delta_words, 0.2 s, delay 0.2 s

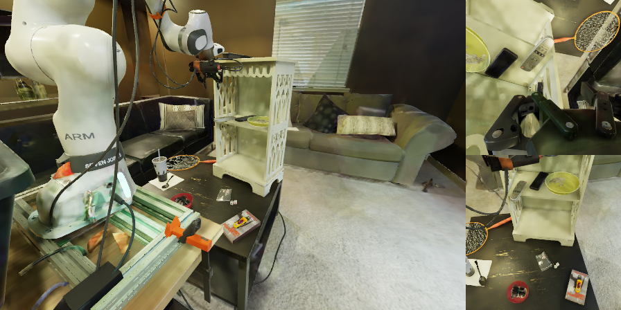R -113 73 1077, 8 86 50, -98 -1 18, 62. Camera 674, 0 41 91, 100 0 0

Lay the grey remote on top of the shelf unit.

R down 67 away 4 tipaway 2 tipright 1
